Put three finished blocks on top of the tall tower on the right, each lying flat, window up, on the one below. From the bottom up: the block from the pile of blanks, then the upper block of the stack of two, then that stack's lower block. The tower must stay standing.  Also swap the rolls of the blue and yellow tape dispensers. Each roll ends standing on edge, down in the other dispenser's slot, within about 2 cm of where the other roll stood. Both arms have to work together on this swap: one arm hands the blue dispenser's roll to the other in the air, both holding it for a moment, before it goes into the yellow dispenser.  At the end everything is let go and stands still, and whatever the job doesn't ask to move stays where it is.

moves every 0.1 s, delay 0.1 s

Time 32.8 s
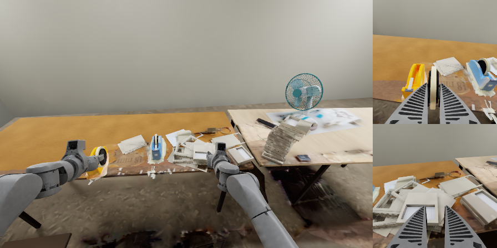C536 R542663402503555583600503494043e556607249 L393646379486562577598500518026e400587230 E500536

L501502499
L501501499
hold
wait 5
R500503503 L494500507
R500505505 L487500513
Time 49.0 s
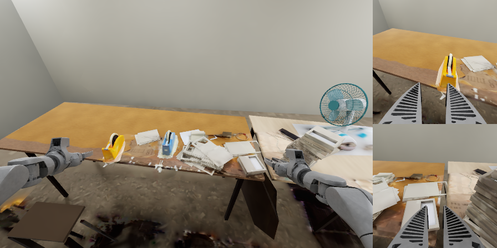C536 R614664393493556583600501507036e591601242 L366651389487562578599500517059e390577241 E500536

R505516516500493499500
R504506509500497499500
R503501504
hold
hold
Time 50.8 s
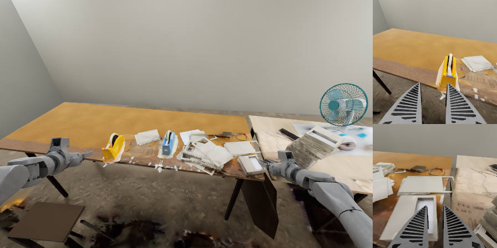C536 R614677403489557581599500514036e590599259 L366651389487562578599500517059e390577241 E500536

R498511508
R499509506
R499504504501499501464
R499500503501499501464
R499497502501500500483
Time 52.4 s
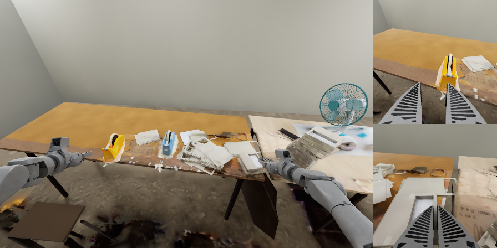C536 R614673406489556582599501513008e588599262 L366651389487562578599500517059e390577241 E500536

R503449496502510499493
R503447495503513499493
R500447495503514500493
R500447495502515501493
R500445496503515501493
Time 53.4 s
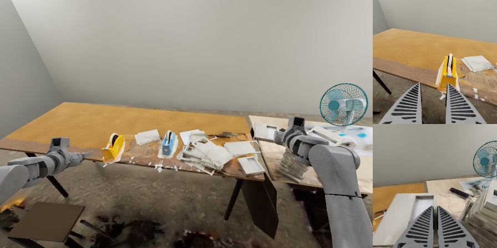C536 R621618402534547581593499462008e571603261 L366651389487562578599500517059e390577241 E500536

R525451490502518502493
R534458487502518502493
R543473482500517502493
R546484480499516503493
R550494478498515503493
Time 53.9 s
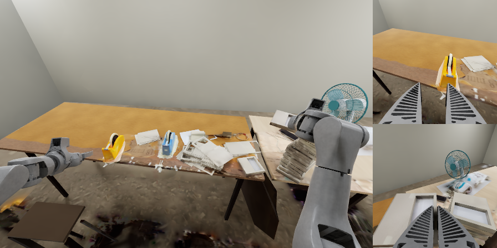C536 R640602394556548567576501435008e561598277 L366651389487562578599500517059e390577241 E500536

R549501479497513503493
R550504478497512503493
R551503477497512503493
R547502479497512503493
R542501482498510502493
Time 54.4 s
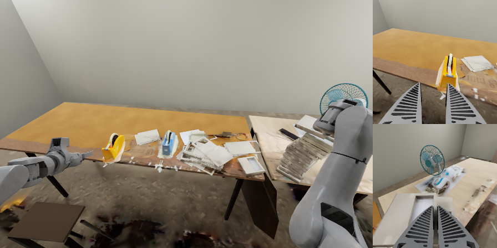C536 R663604383566554552562501421008e563593286 L366651389487562578599500517059e390577241 E500536

R530500488499507502493
R523500490499506501493
R512499496499503500493
R505499498
R503498499
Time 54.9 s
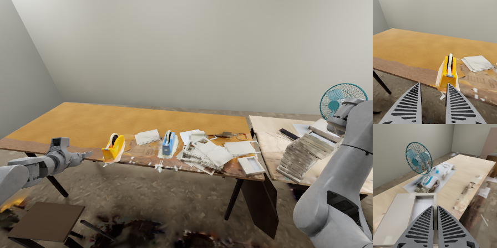C536 R674604378569557544554500416008e567589291 L366651389487562578599500517059e390577241 E500536

R502499499
R502499499
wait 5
R500504500
R500509500
R499514499500500501493
R498515500
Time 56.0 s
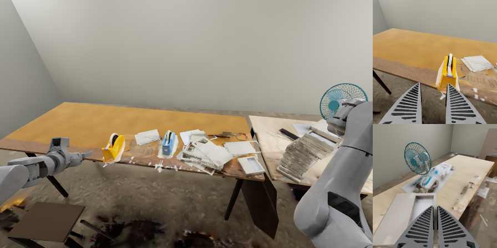C536 R675606377570557544553500415008e567590290 L366651389487562578599500517059e390577241 E500536

R498514501
R498513501
R497508501
R497504501
R497502502
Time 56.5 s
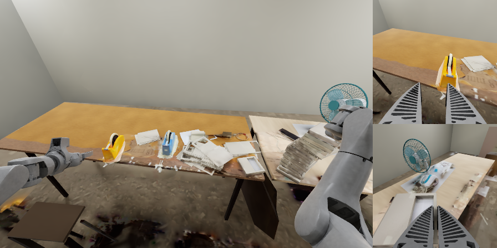C536 R675610377570557544553501415008e567591288 L366651389487562578599500517059e390577241 E500536

R498502502
R498502502
R498501501
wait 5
R500500500501500501525
R500500500501500501525
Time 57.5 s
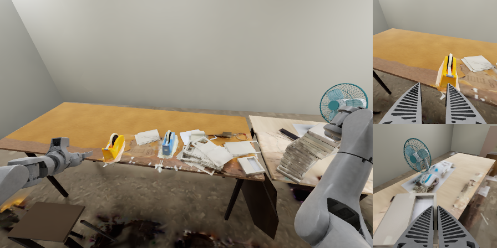C536 R675611377569557544553501415011e567591288 L366651389487562578599500517059e390577241 E500536

R500500500500500500520
hold
hold
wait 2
R498490499
R497481498
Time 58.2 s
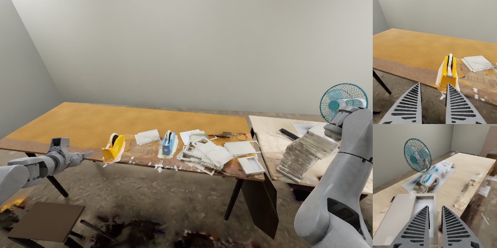C536 R674611377569557544553501415030e567591287 L366651389487562578599500517059e390577241 E500536

R486473494502498499500
R476471490502496499500
R462483484502493497500e510523465
R454490476502491495500e498530451
R451498472502491494500
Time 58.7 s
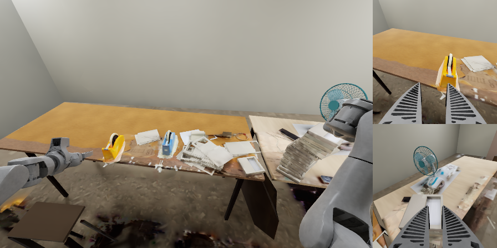C536 R659599373566552554561504421030e567596278 L366651389487562578599500517059e390577241 E500536

R448503475502491495500
R447508480502488496500
R446513484502486497500
R456527494500485497500e503512432
R464539503499483498500e517506433
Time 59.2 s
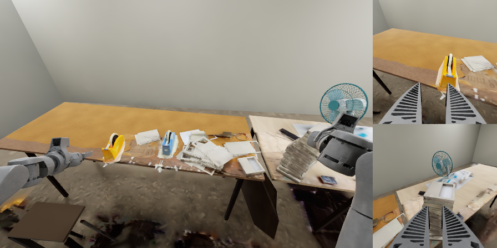C536 R635602367557546568576503435030e563606253 L366651389487562578599500517059e390577241 E500536

R478548510498483499500
R488553515496483499500
R493554519496484499505
R494553521496484499505
R495553521497484499505
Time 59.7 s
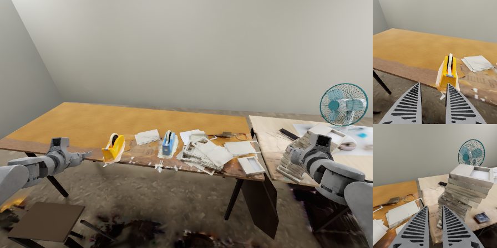C536 R623628376531549582593501464033e579605231 L366651389487562578599500517059e390577241 E500536

R495551522497484499500
R495551522497484499500
R496549523497484499500
R496547525498484499500
R497546526498484499500
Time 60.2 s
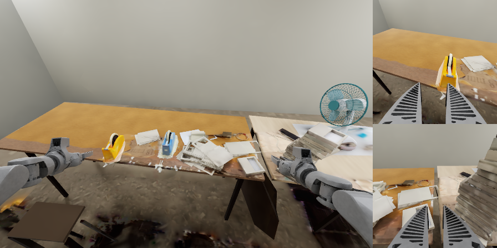C536 R617653386507553584600501490035e591601233 L366651389487562578599500517059e390577241 E500536

R499540524498486499500
R501534523499488499500
R501522519500491499500
R502514515500494499500
R502505510501497499500
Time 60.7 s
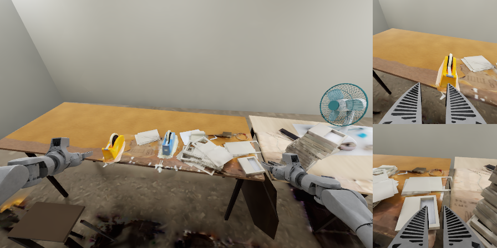C536 R614673396488556582599501513035e595599248 L366651389487562578599500517059e390577241 E500536

R502499505
R501498502
hold
hold
R499504507500499499500
R498509514500498499500
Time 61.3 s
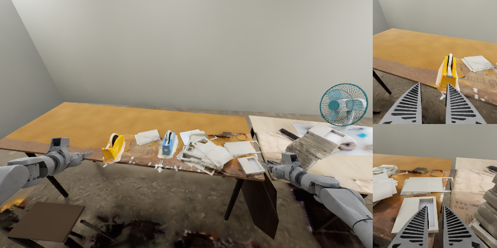C536 R614674397488556582599500514035e594598253 L366651389487562578599500517059e390577241 E500536

R497513522500497500500
R497515528500497500500
R499514523
R499512517502499501500
R499512510
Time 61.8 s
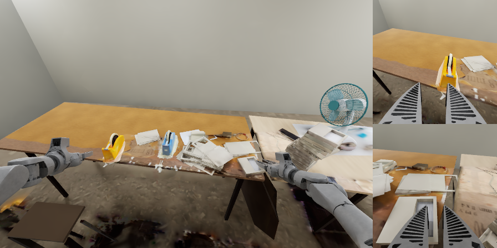C536 R613683406484556581598500519035e590596267 L366651389487562578599500517059e390577241 E500536

R499510507
R499504505500500500464
R499500503500500500464
R499499501500500500483
R499501500500500500492
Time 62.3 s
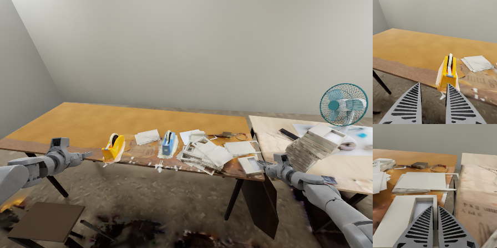C536 R613685408484556582598501519009e587594275 L366651389487562578599500517059e390577241 E500536

R499500500500500500492
R500501500500500499492
hold
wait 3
R500490500
R500479500
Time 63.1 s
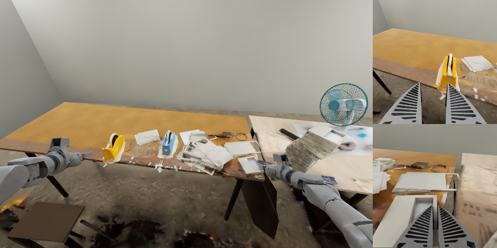C536 R612684408484556581598500519009e588595272 L366651389487562578599500517059e390577241 E500536

R504463498501503501492
R506454496501506500492
R507448493501510500492
R507446491502513500492
R505446490502513500492
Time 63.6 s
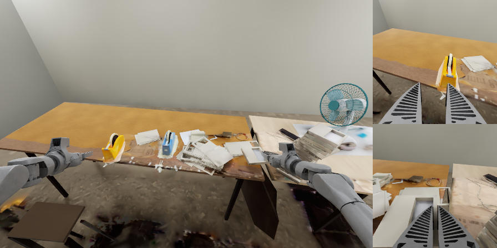C536 R616662408494553584600499507009e593598258 L366651389487562578599500517059e390577241 E500536

R503446491502513500492
R504444493503514500492
R504443495503514500492
R504443495503513501492
R504440497503513501492
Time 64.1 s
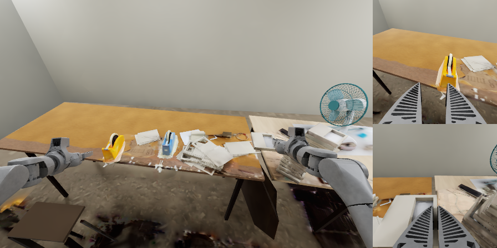C536 R621634404517549585598498481009e588601253 L366651389487562578599500517059e390577241 E500536

R506439497504514501492e468504526
R508438497504515501492e465501533
R517443493503517501492
R523445490503517502492
R534457485502517503492
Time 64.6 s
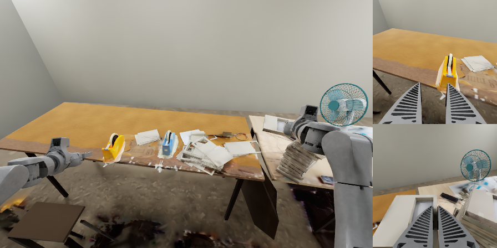C536 R631604399544546577587499451009e574601267 L366651389487562578599500517059e390577241 E500536

R541468482500518503492
R546483479499517503492
R549491479498516504492
R552500477497515504492
R551501477497514504492
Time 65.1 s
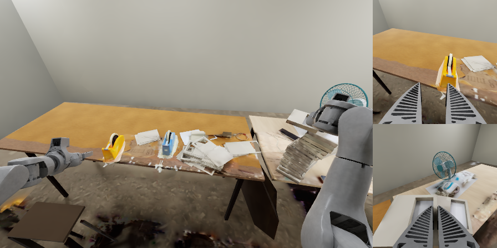C536 R656597387562551560569501428009e568594283 L366651389487562578599500517059e390577241 E500536

R548502478497513503492
R544501481498512503492
R533500486499509502492
R524498490499506501492
R512497496500503500492
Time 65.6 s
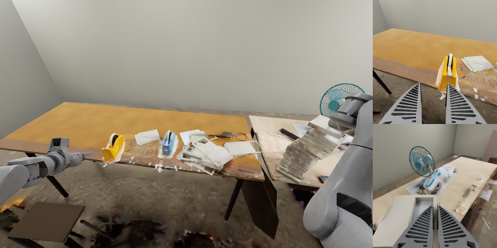C536 R674599378569556546555500417009e572589290 L366651389487562578599500517059e390577241 E500536

R506498498e498496505
R502499499e496497504
R499499502
R500498501
R501498500
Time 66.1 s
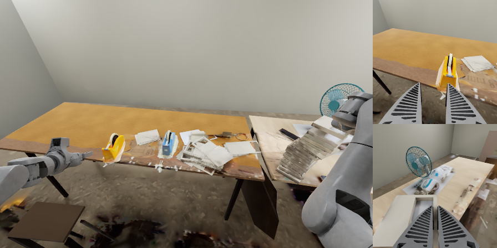C536 R676599377570556545554500416009e571589290 L366651389487562578599500517059e390577241 E500536

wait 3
R499504501
R499509501
R499513500
R499516500
R499515500e493504496
R499514500e492503497
R497509501
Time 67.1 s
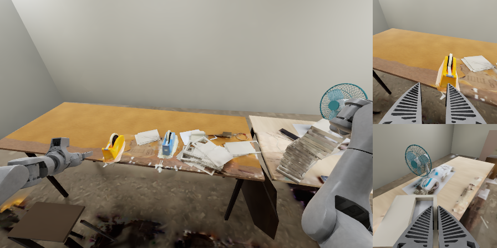C536 R675604378570556545554501416009e570590288 L366651389487562578599500517059e390577241 E500536

R500504500
hold
hold
hold
hold
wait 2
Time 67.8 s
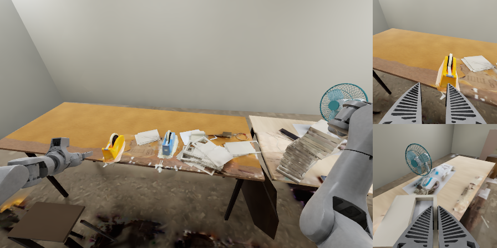C536 R675605378570556545554501416009e569591288 L366651389487562578599500517059e390577241 E500536

R500500500500500501524
R500500500501500501524
R500500500500500500520
hold
hold
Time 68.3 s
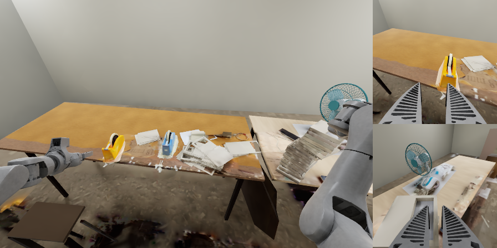C536 R675605378570556545554501416031e569590288 L366651389487562578599500517059e390577241 E500536

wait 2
R498491498
R497481497
R489471494502500498508
R482466490504500497508
R473474483504500494520
